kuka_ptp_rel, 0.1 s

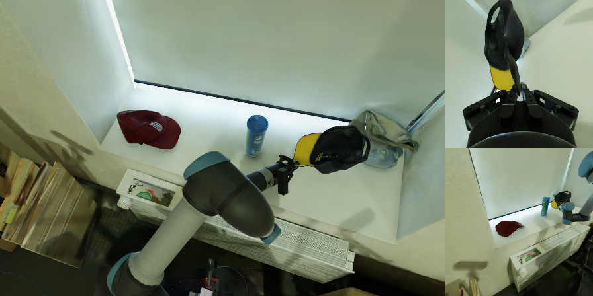R joints -226 -38 113 -233 -100 55, 549 -442 80, 51 -77 -38, -69 -9 -72, 7. Camera 12 -168 1257, 46 1 -89, 1 -100 0

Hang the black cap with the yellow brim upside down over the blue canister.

PTP_REL {A1 -0.13, A2 -0.03, A3 0.09, A4 -0.83, A5 0.51, A6 -1.80}
GRIP(0.0)
